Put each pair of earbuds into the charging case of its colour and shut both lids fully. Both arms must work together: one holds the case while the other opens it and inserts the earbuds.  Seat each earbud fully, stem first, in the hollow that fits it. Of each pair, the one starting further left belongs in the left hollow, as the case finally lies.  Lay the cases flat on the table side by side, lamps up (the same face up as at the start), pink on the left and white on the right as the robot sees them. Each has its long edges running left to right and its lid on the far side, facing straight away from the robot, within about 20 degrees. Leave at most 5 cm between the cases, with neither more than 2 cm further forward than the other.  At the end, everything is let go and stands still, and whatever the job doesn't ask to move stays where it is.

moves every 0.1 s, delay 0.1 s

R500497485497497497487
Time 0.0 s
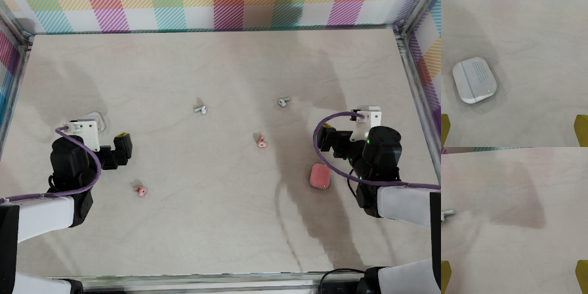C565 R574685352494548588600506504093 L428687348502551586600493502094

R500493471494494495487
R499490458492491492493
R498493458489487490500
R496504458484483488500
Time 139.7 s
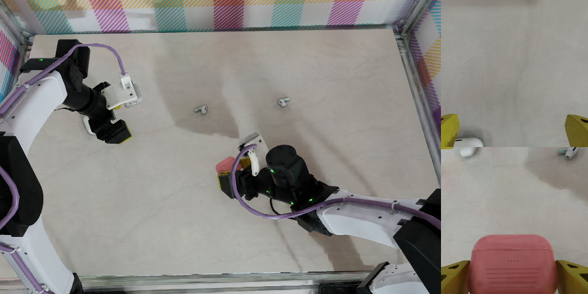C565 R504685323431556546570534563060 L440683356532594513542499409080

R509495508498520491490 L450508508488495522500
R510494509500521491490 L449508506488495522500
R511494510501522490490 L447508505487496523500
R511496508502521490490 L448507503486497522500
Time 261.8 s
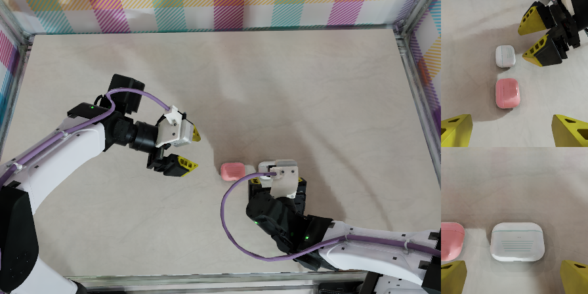C565 R530689318495558581600500507070 L489667326585552493494496400059

R503481490
R503482492
R503482493
R502483494
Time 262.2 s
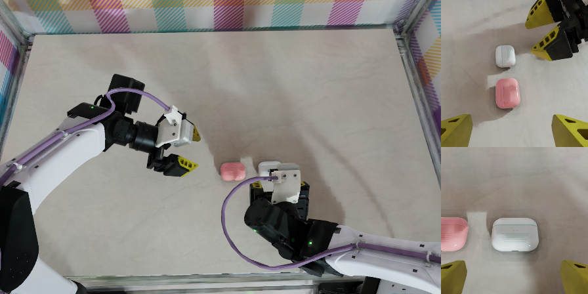C565 R530686315496559581600498506070 L489667326585552493494496400059

R501483494
R500482495
R501482495
R501484497
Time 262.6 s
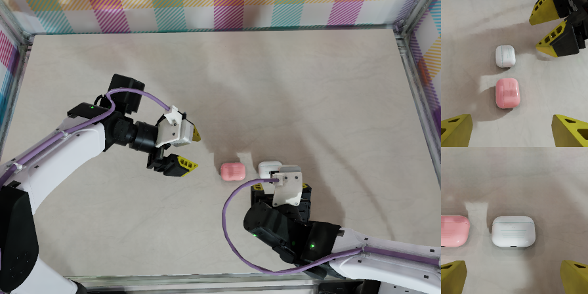C565 R531684313497559580600497506070 L489667326585552493494496400059

R501487498
R501489500
R500488500
R499488501
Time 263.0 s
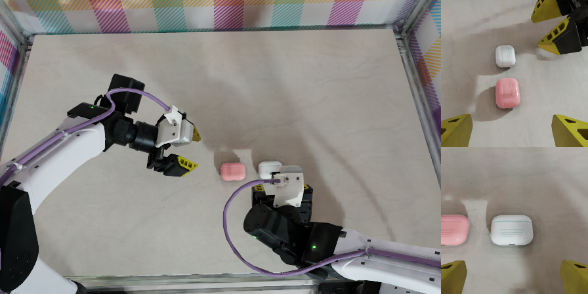C565 R531683313498560580600497505070 L489667326585552493494496400059

R499488501
R499489501
R500494500
hold
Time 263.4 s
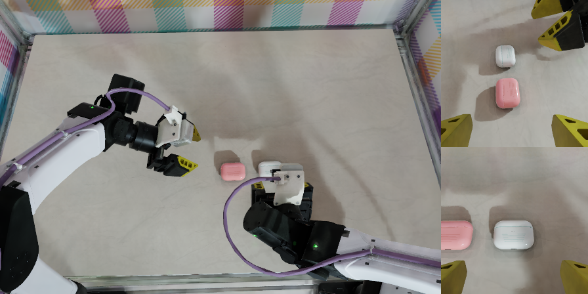C565 R530680313497559581600498505070 L489667326585552493494496400059

hold
hold
hold
hold
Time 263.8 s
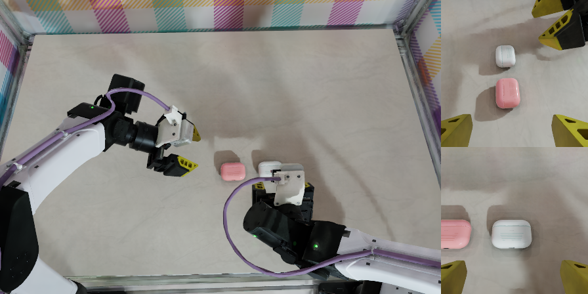C565 R531680313498559581600497505070 L489667326585552493494496400059

hold
hold
hold
hold
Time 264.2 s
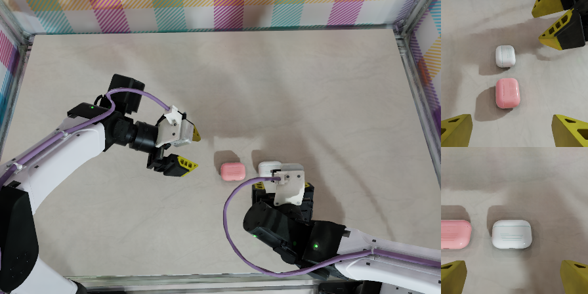C565 R531680313498559581600497505070 L489667326585552493494496400059

hold
hold
hold
hold
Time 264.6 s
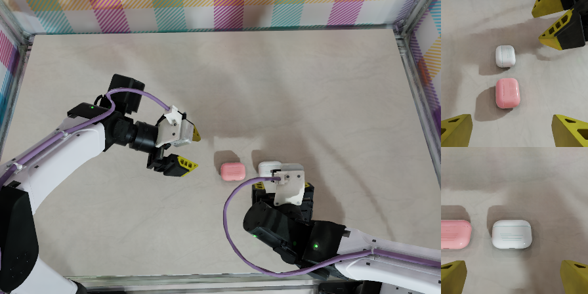C565 R531680313498559581600497505070 L489667326585552493494496400059

hold
hold
hold
hold
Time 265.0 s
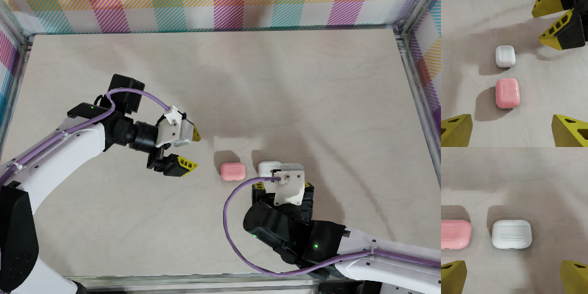C565 R531680313498559581600497505070 L489667326585552493494496400059

done
